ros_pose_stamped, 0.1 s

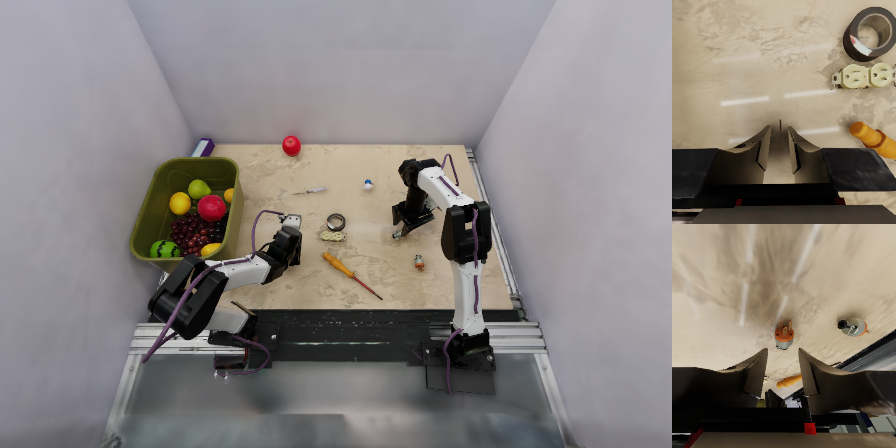R 386 -149 49, -12 -8 -99, -88 -46 14, 51. L 275 212 19, 71 -1 -70, -1 -100 -1, 24. Camera -163 31 953, 51 4 -86, 9 -100 1
right_pose: {position: {x: 0.3864, y: -0.1486, z: 0.0487}, orientation: {x: 0.853, y: -0.518, z: -0.032, w: 0.064}}
right_gripper: {position: 0.0507}
left_pose: {position: {x: 0.2750, y: 0.2120, z: 0.0195}, orientation: {x: 0.923, y: -0.008, z: 0.384, w: 0.001}}
left_gripper: {position: 0.0240}

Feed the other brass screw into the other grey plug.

right_pose: {position: {x: 0.3820, y: -0.1501, z: 0.0270}, orientation: {x: 0.852, y: -0.517, z: -0.043, w: 0.072}}
right_gripper: {position: 0.0513}
left_pose: {position: {x: 0.2756, y: 0.2120, z: 0.0202}, orientation: {x: 0.922, y: -0.004, z: 0.386, w: -0.001}}
left_gripper: {position: 0.0233}
